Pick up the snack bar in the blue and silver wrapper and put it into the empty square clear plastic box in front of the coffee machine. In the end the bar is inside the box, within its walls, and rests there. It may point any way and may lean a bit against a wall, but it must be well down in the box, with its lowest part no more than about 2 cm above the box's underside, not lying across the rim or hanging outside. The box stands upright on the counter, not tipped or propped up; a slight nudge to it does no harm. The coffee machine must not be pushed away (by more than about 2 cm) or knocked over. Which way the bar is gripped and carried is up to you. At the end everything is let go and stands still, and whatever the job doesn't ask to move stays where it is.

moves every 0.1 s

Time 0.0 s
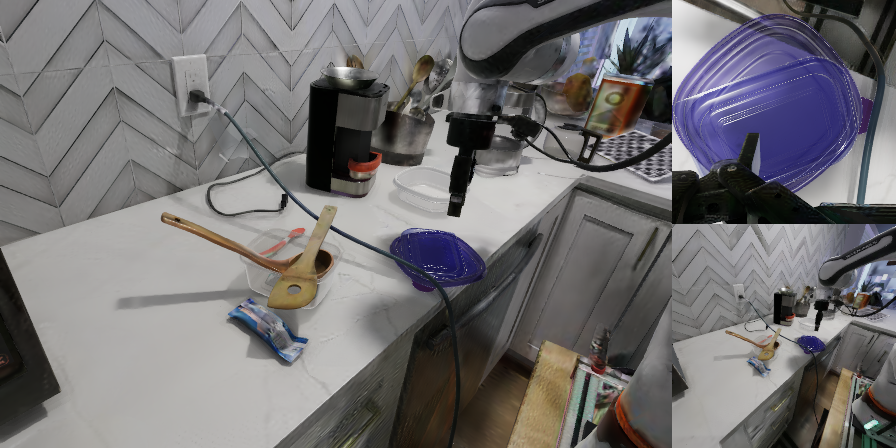C531 R560589413497597476463477410087e625488332

R489499490502502501471
R479499479504504502471
R469498469506505504474
R474498472505505504485
R474497469506506505495
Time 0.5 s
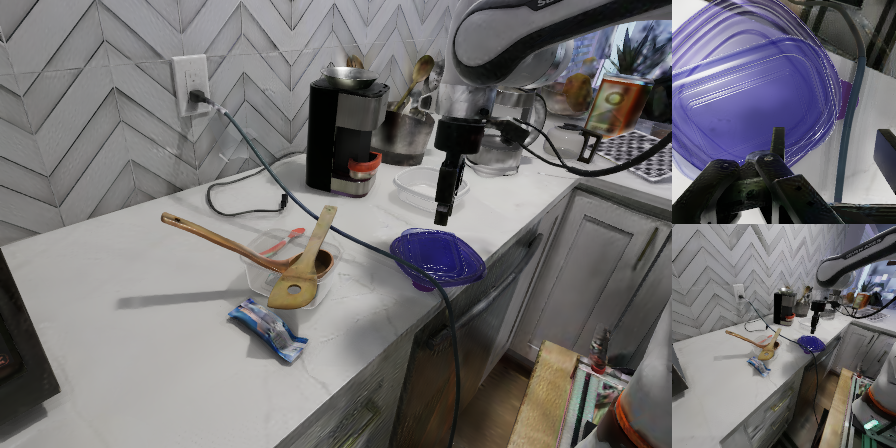C531 R553589407496598480462480410058e627489330

R473497467506507506500
R469497463507508507500
R477498469506507506500
R477498469506507506500
R475498468506507507500
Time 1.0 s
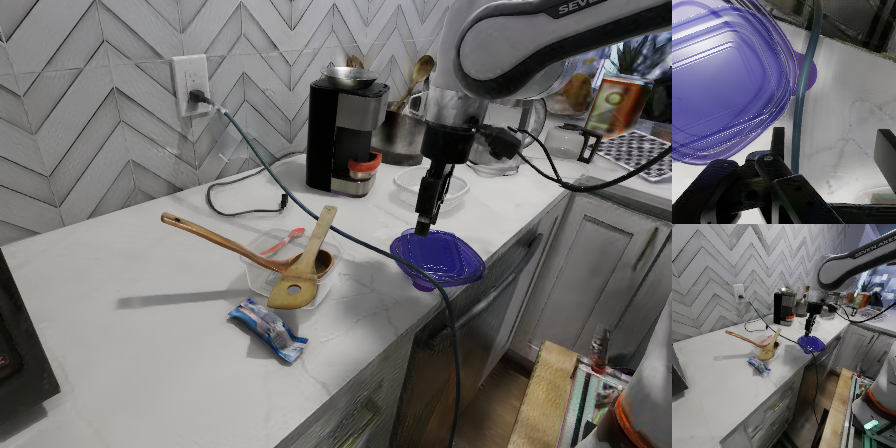C531 R543588397491599488458485411058e631490325

R470498464507508507500
R478498471505506506500
R477498469505507506500
R476498469506507506500
R471498465507508506500
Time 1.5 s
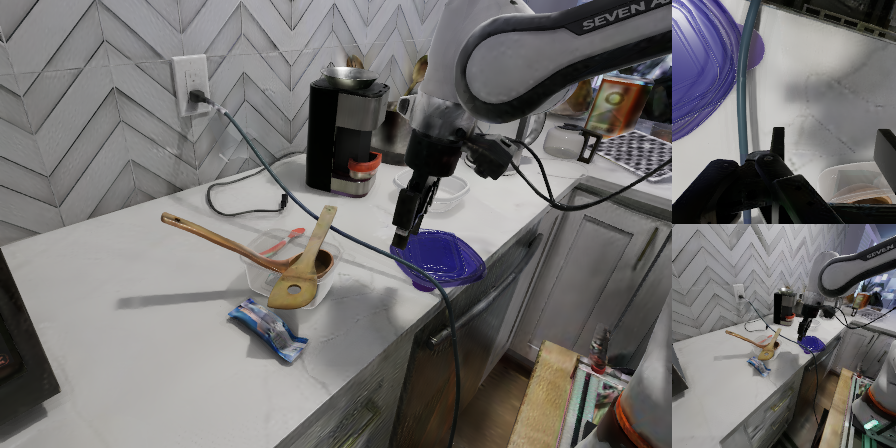C531 R532587386486599496453489412058e634491320

R479498472505506505500
R478498471505507506500
R476498471505507506500
R472498467506508507500
R479499473505506505500
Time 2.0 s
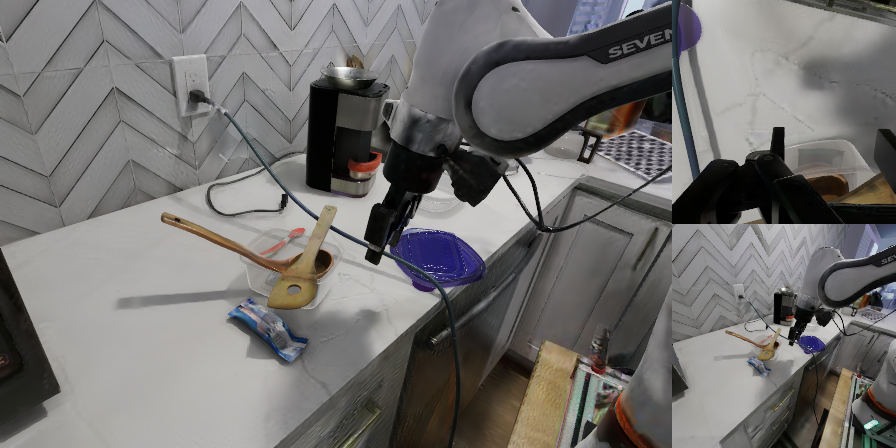C531 R522587376481598504448493415058e635492317

R479499472505506505500
R477498472505507506500
R472498468506508506500
R479499474504506505500
R478499474504506505500
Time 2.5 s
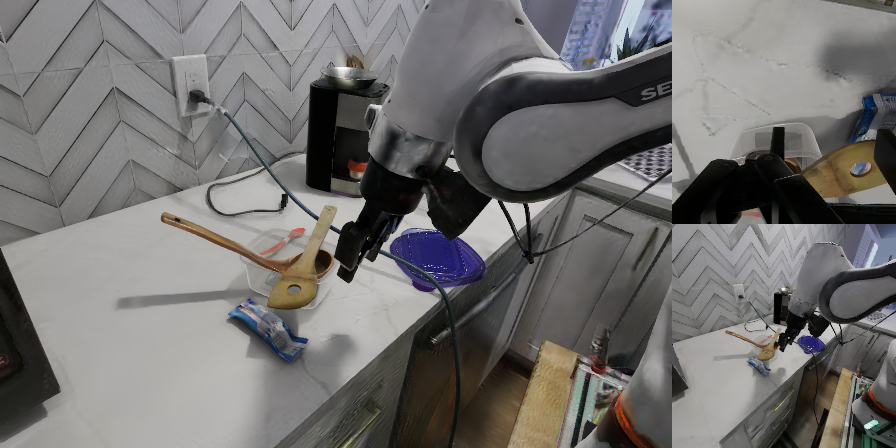C531 R513586365477597512444497417058e634492315

R475499474505507505500
R472500472505507505500
R476500477504506504500
R478500483504505503500
R480499488504505503500
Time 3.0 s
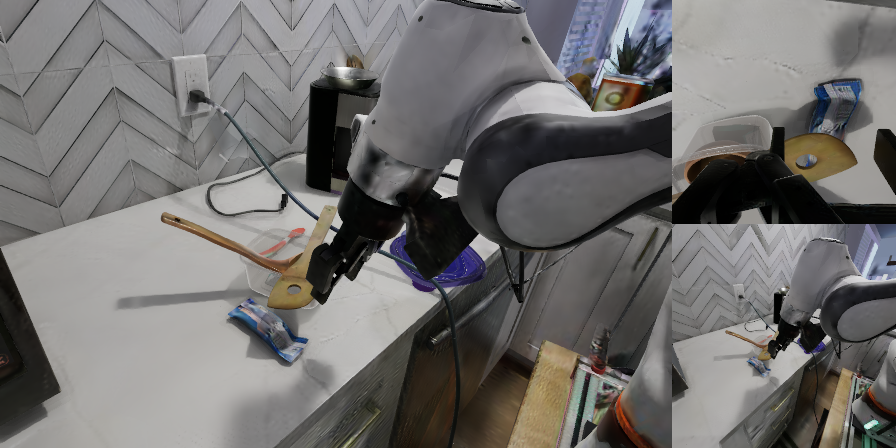C531 R505586354473595517440497420058e632492312

R481499491504505503500
R483499493505504502500
R485499496504504502500
R487499498504504502500
R488499499503503502500
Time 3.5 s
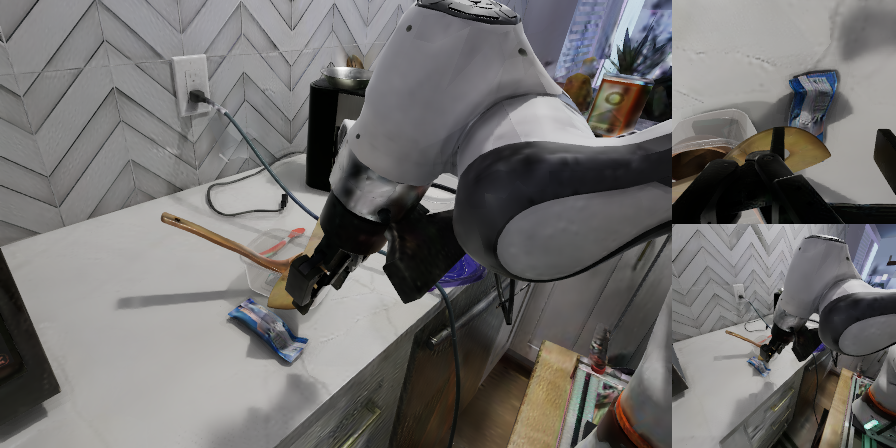C531 R500585349472594521437498422058e629492311

R489499499503503501500
R489499499503503501500
R489499498503503501500
R492499500503502501500
R494499502503502501500
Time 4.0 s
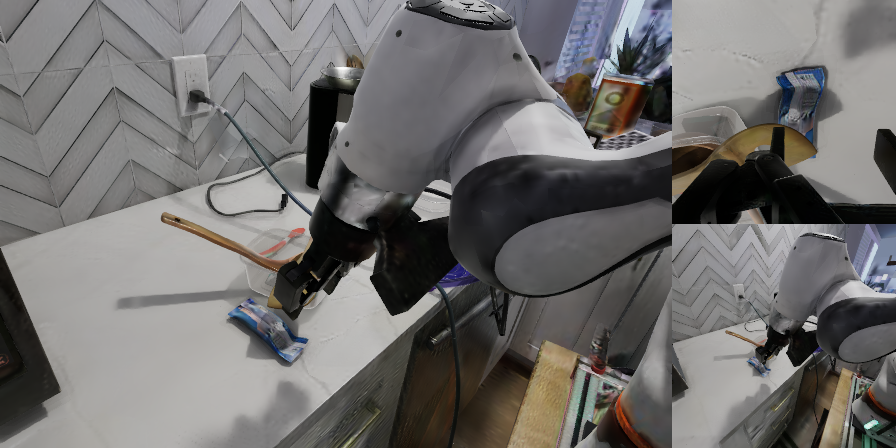C531 R498585347472593522436499423058e628492311

R496499505502502501500
R496499505
R496499505
R496499505
R497500504
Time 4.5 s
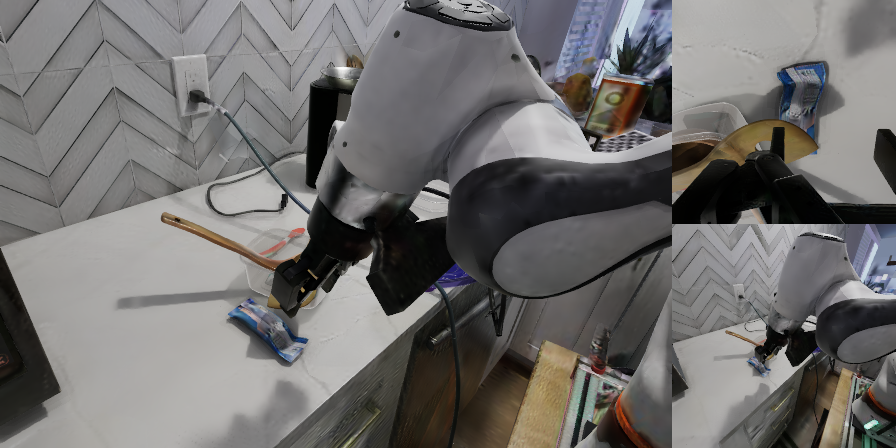C531 R497585348471593524435499424058e627492310

R498500502
hold
hold
hold
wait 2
R502513500505501505500
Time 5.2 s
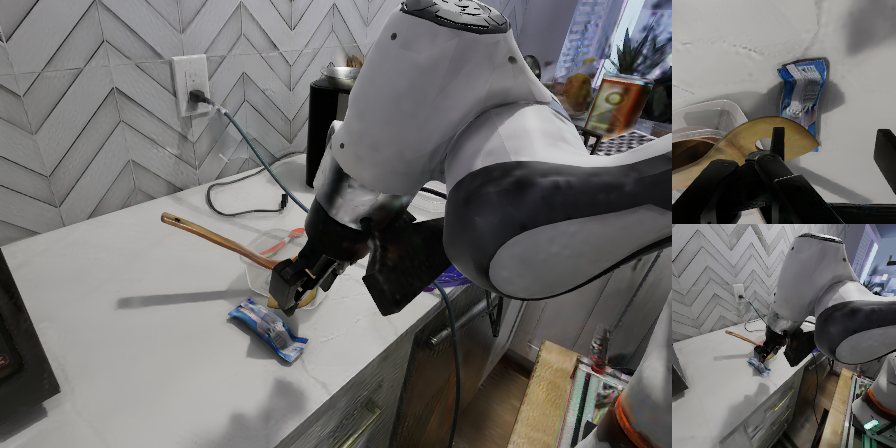C531 R496585348471592525434499424058e626492310

R504526500510502510500
R507539500513503513500
R512545501515504514500
R510543508516505515500
R508536514516505514500
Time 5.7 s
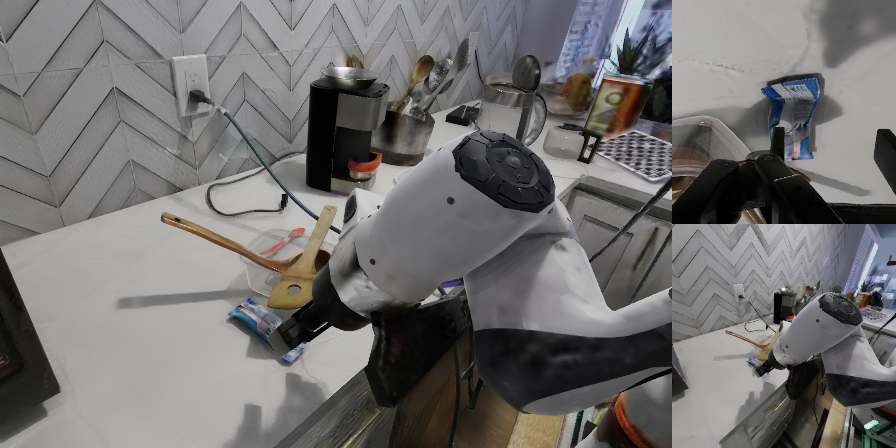C531 R495600346457582538433499426058e621494301

R507524517513505511500
R503516520510504507500
R499509519507503505500
R496507518505502504500
R496506516504501503500
